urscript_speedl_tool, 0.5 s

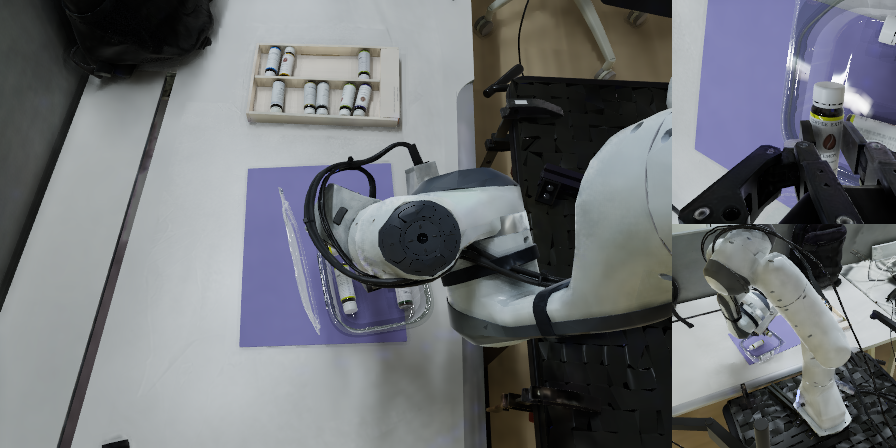R 23 750 355, -15 90 41, 28 44 -85, 22. Camera 842, 0 89 46, 100 0 0

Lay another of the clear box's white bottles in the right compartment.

speedl(in_tool([0.108, -0.246, 0.103, -0.03, 0.03, 0.41]), a=5)
rq_move(255)
